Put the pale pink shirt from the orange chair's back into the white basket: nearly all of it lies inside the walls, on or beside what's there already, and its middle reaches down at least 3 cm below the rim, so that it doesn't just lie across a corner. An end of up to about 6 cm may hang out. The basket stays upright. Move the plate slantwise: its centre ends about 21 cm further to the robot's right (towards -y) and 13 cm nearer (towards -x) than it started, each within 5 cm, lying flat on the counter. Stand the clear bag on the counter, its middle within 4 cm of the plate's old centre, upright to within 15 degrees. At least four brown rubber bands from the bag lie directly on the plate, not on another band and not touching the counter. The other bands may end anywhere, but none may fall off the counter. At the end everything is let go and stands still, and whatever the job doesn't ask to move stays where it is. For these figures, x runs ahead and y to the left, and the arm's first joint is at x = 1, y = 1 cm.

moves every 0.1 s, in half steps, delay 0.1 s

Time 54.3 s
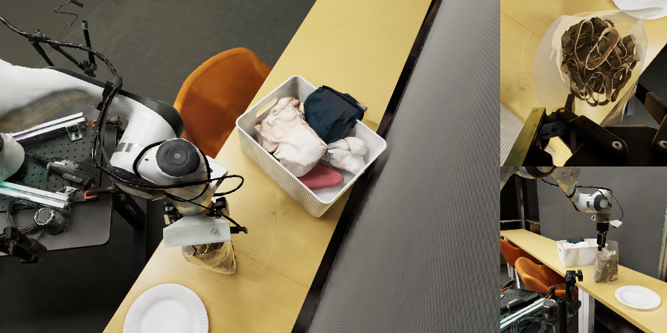C563 R472714319497600501401497487089e365608350

R512532490498496495500
R512530488498496495500
R514528489498496495500
R514528489498496495500
R516528490499496493500
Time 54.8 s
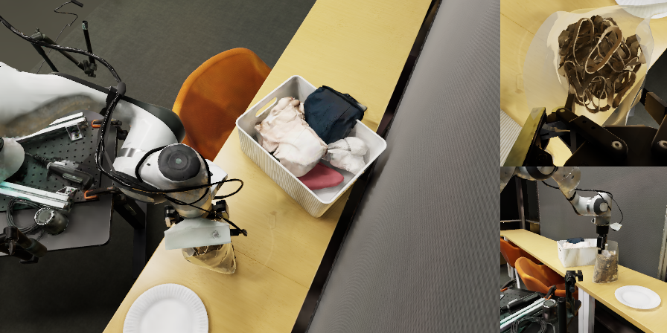C563 R472719319497600501401497487089e366609350

R515522492499496493500
R515516492499496493500
R515510492498496495500
R515508492498496495500
R515508492498496495500
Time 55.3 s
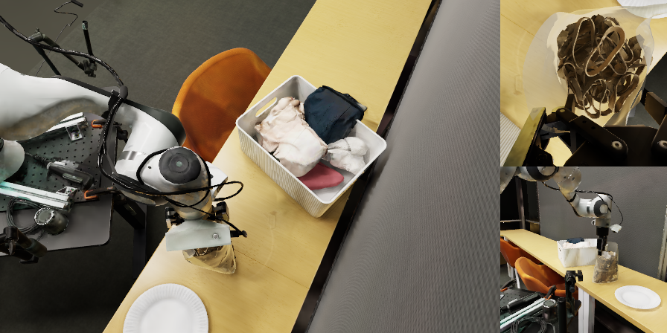C563 R472720319497600501401497487088e366610349

R513508491500496496500
R512506493
R509504495
R508502497
R505502498
